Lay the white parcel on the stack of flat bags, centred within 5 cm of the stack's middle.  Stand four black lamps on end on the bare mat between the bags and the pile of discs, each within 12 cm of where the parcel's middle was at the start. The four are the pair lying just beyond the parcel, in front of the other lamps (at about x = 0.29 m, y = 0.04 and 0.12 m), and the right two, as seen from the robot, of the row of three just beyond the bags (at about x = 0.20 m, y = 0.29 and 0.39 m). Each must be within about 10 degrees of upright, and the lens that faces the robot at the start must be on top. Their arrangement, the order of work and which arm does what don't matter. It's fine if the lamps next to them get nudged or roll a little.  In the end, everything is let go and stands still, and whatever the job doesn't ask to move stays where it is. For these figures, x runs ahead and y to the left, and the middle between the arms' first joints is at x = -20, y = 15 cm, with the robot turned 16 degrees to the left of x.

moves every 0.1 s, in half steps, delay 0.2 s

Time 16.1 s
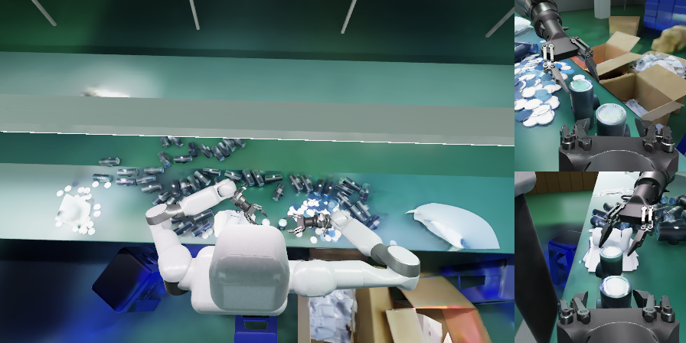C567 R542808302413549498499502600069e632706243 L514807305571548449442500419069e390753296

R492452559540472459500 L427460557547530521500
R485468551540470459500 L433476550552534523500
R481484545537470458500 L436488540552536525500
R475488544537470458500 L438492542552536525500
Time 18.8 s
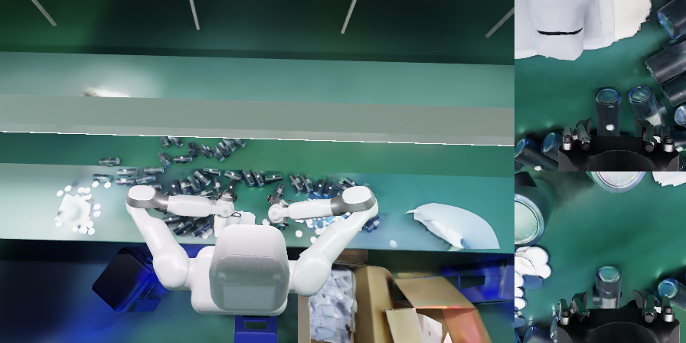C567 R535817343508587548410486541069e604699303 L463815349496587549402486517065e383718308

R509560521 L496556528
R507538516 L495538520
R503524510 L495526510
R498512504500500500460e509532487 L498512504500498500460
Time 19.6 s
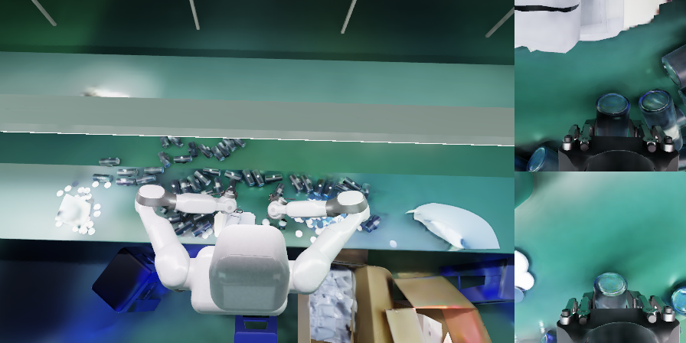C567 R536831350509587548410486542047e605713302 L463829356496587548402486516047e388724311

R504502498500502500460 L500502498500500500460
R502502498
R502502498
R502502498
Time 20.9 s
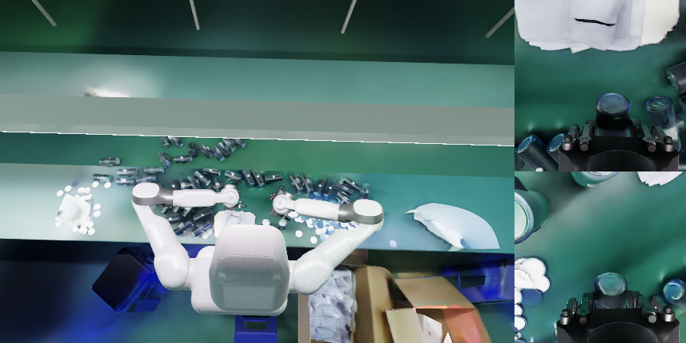C567 R535817342499594534417480552047e615709290 L470815347499596528400497505047e387719312

R516456501476530540490 L557470486458468477490
R514462497477530542490 L561476484458468477490e521498515
R516470497475530542490 L559484482459468479490e521502513
R520478493472530540490 L559486484459470479490
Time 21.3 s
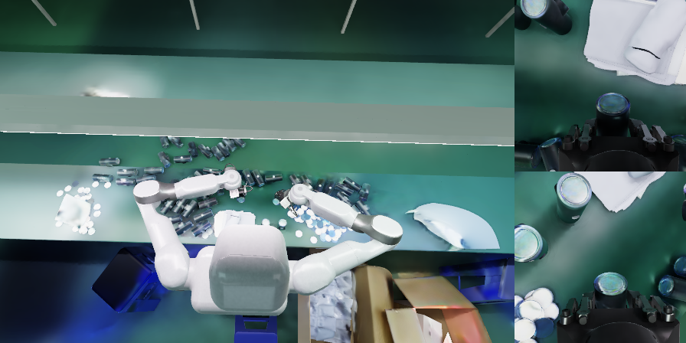C567 R535809337474595515436471571047e625707273 L483808341513599497403513481047e391719314

R520486493472530540490 L561492480456468477490
R517490491472530540490 L561498478454468477490
R517498489472530540490 L561502480455468479490
R517502487472528540490 L561506480457468479490
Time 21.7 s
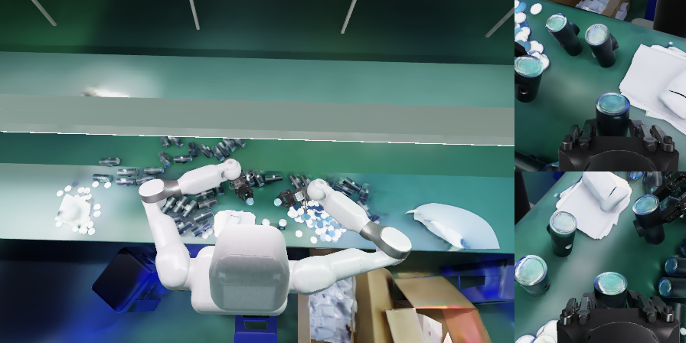C567 R536805333447585503461473588047e629708263 L496806335533590470412517455047e394723315

R519512485470528538490 L557512480456468477490
R517516487468528538490 L553514481454468477490
R515524485470524536490 L551522483457470479490e517556485
R513532485474522530490 L553526483461474480490
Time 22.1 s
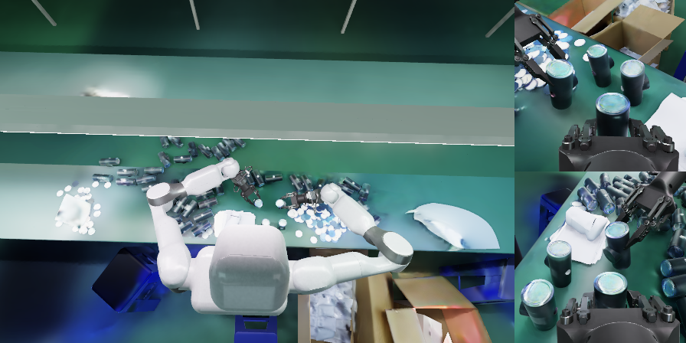C567 R537804330424565499486484598047e630710258 L508807330555569453428512432047e398734313

R509540485481514519490 L541538483473482488490
R505546486489508513490 L533542486483488491490
R500534494494504506490 L520528495492494495490
R500522496 L510518499
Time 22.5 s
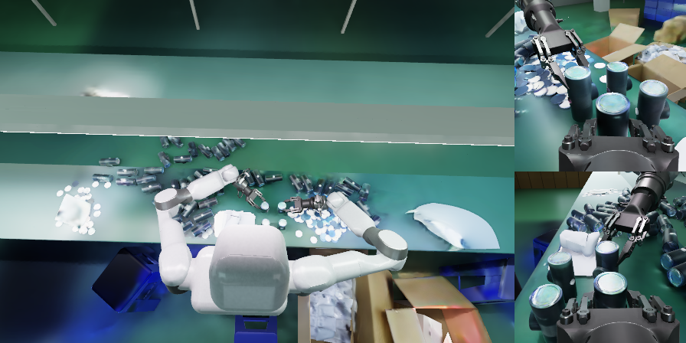C567 R540810327413549501500499600047e629712260 L518813326570550449441501419047e401744310

R496510504 L504510504
R496508506 L502508500
R496504504 L500504500
R500504504
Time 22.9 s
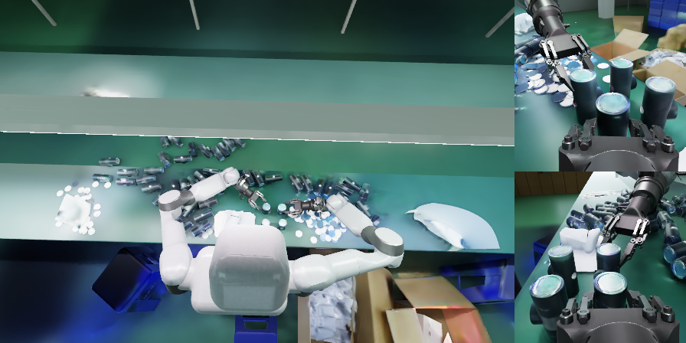C567 R540814326412547501501501600047e628714262 L520817325572547449443500418047e404747310

R500504504
R500504504
R500504504
R500504504
R500504504
R500504504
R500502504500502498524 L500500500500500500523
R500502504500502498524 L500500500500500500524
R512490503500500500521 L492490506500500500521
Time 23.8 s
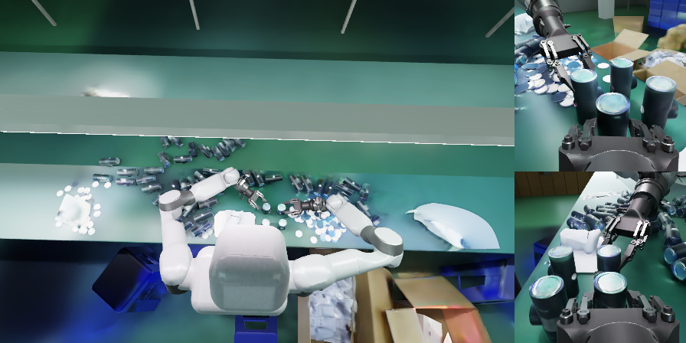C567 R539814326412547501501501600048e628714262 L520817325572547449442500418047e404748310

R522478503502500500507 L483480511500500500506
R545450509 L466450528
R559424508 L454424539
R559418512 L456416541
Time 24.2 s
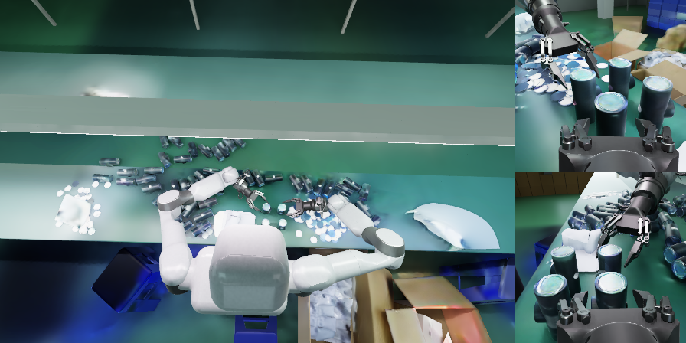C567 R542812325412547500500501600069e629713260 L517815326572547449442499418069e402746310

R553424513 L464424532
R537446510 L477448519
R525464510 L485466515
R510482505 L494482506
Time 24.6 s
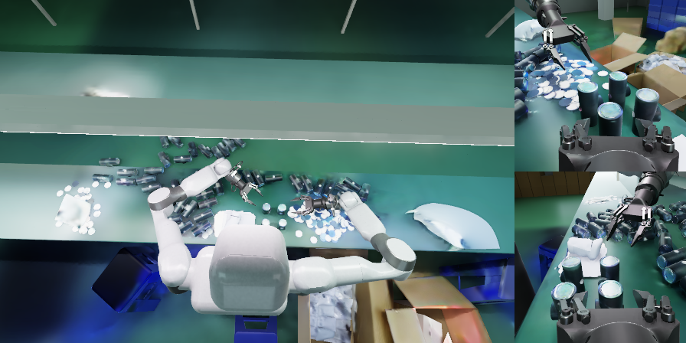C567 R554797325412547501501501600069e631709251 L508800333572547449443500418069e396739310

R504490508 L498490504
R500494506 L500494502
R500494504 L500494502
R500494504 L500494502
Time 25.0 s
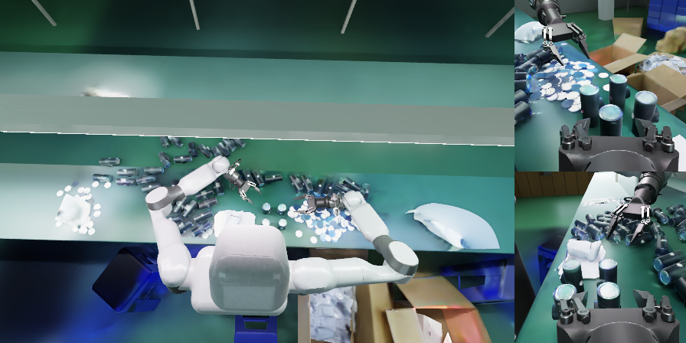C567 R555795326412547501501500600069e631708249 L507799334572547449442500418069e395738310

R500494504 L500494502
R498496504 L500496502
hold
hold
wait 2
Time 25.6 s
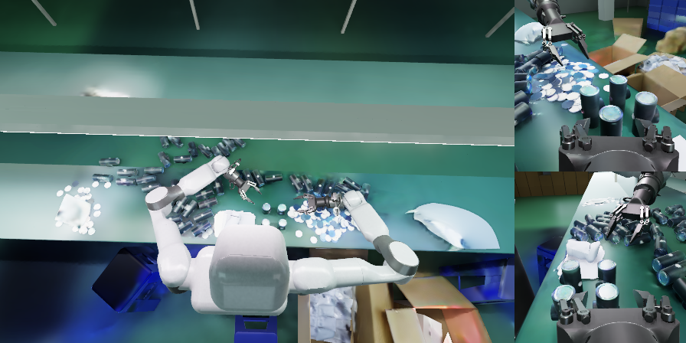C567 R555795326412548501501500600070e631708249 L507798334572547449442500418069e395738310

hold
hold
hold
hold
